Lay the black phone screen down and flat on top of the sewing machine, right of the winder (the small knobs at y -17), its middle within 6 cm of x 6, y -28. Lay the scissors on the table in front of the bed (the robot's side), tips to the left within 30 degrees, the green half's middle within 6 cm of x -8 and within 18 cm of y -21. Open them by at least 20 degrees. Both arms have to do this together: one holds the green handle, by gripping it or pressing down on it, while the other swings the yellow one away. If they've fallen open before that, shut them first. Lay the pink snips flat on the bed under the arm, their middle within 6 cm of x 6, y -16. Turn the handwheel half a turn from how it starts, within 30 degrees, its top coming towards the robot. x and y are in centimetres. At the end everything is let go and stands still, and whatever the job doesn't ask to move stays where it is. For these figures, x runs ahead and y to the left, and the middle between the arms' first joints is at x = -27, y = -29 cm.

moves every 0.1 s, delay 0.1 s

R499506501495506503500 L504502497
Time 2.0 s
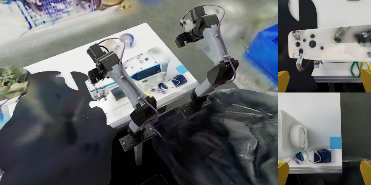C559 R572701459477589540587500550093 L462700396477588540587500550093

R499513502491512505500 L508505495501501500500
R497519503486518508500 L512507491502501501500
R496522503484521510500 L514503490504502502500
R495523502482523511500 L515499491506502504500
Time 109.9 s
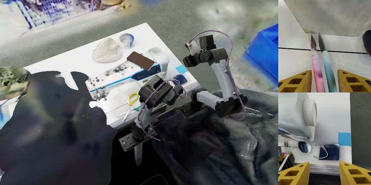C559 R575713436464577553582499557036 L532776413457567561582501557030

L496501491501498500500
L496501492
L496501492
L495501493
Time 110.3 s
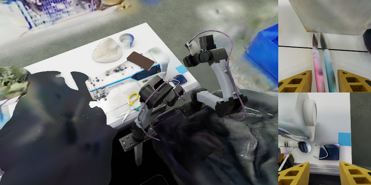C559 R575713436464577553582499557036 L532776412457566561582500558030

L496500494
L496501494
L495501494
L496501494
L497501495
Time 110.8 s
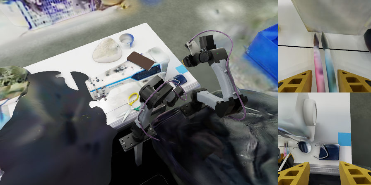C559 R575713436464577553582499557036 L532776411456565562581500558030

L498501496
L498501497
L499501498
hold
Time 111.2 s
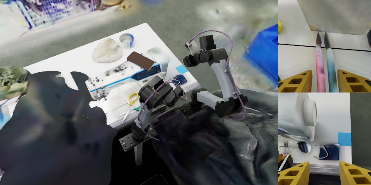C559 R575713436464577553582499557036 L531776411456566561581500559030

hold
hold
L502498498502500502507
L504496496504499503507
L506496495505498504500
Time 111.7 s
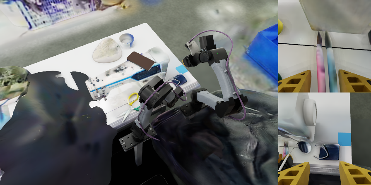C559 R575713436464577553582499557036 L531776409455565561581500559036

L507496497507498504500
L506495500508497505500
L507496501508498505500
L508497501508498505500
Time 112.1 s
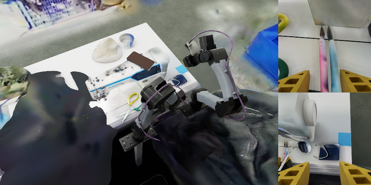C559 R575713436464577553582499557036 L533775406452562563580501560036

L509498502507498505500
L507498504506498504474
L506498505504499502474
L504498505503500502486
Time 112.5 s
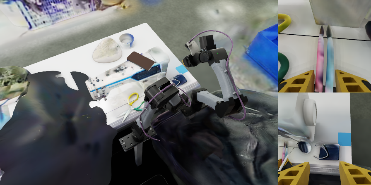C559 R575713436464577553582499557036 L534775405449558564579501561023

L504498506503500501488
L504498506503500502488
L504498506503500502488
L504498506
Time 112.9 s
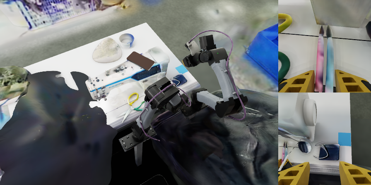C559 R575713436464577553582499557036 L534775405449557564579502562023

L504498505
L504499504
L504499503
L503499503
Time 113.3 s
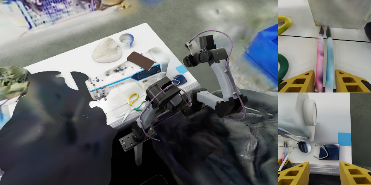C559 R575713436464577553582499557036 L534775406448555565579502562023

L503499502
L503499502
L502499502
L502499502
L502499502
L502499502
L502499501
L502499501
L502499501
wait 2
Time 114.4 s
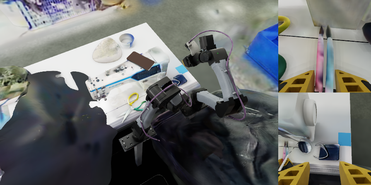C559 R575713436464577553582499557036 L535775407448555565579501562023

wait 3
L500495498
L501490497
L501482492
L499475488
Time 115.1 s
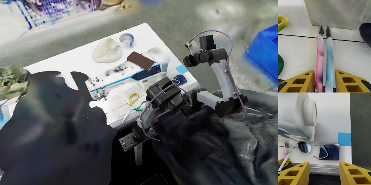C559 R575713436464577553582499557036 L536774407449555566579499561023

L491469483
L482468480498499502490
L471477472491504503490
L462488463485509503490
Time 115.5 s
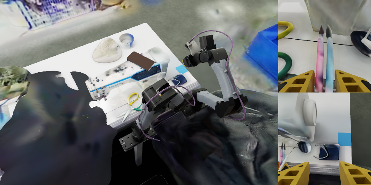C559 R575713436464577553582499557036 L537764404453556568579493560023

L463499464483509505490
L464502470482512505490
L465503477482514504490
L461502482484515502490
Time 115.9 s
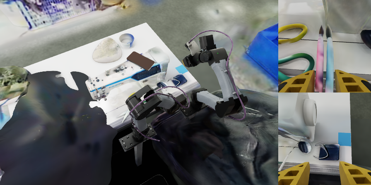C559 R575713436464577553582499557036 L528762395461564566585497553023

L464501489487514499490
L471503496490515498490
L476506499491516497490
L480507503494518496490
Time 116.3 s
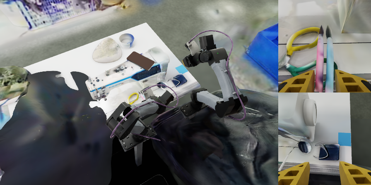C559 R575713436464577553582499557036 L514759393469571564588496547023

L484507506497519496490
L487506509501521496490
L490505512504522497490
L492502516507523498490
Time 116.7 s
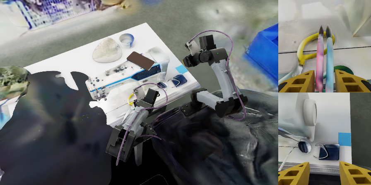C559 R575713436464577553582499557036 L504760394477572566591492541023

L493500519510525500490
L491498521512525502490
L488497521514524504490
L484495521516523506490
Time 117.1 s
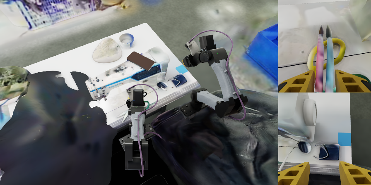C559 R575713436464577553582499557036 L495762396481570569594492533023

L481494521517522508490
L480497518515520509490
L483497516515519509490
L486494516515518509490
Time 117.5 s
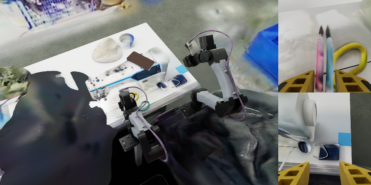C559 R575713436464577553582499557036 L485767397484567572596494527023

L493489516515516508490
L495487514515514508490
L496489511513512507490
L494491508512509507490
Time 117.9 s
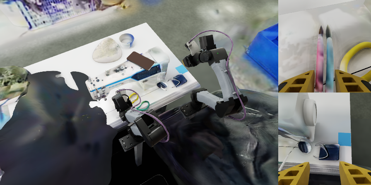C559 R575713436464577553582499557036 L480769398487564576598495521023

L496494506510509506490
L497493506510508505490
L498493506509508505490
L498493505509508505490
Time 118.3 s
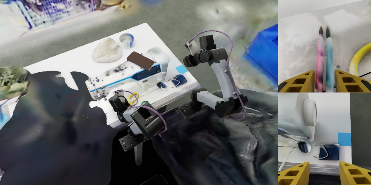C559 R575713436464577553582499557036 L477770398487563577598496520023

L498494505509507505490
L499493505509507504490
L502491506508507504490
L504490505508507504490
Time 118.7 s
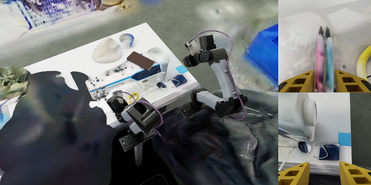C559 R575713436464577553582499557036 L476771398487562577598497519023

L505489505508507504490
L505490505508506503490
L505490505508506503490
L505491504507505502490
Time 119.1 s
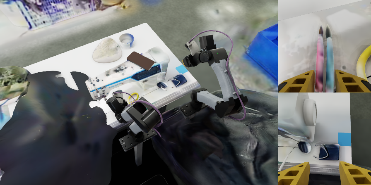C559 R575713436464577553582499557036 L476770398488560579599498517023

L504493503505504502490
L502495503503502501490
L501497502
hold
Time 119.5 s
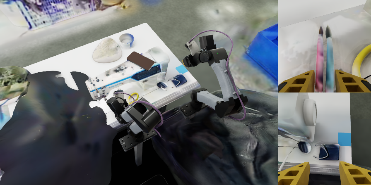C559 R575713436464577553582499557036 L477769399489556582599499513023

hold
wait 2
L501505503500500500490
L500508507
L499511510501499500490
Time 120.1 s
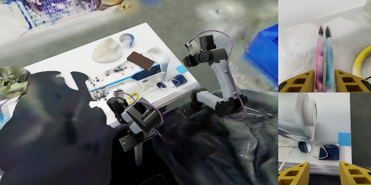C559 R575713436464577553582499557036 L477770400491556582599499512023

L498509511
L495505510503497501490
L492501510503496502490
L492501510503496502490
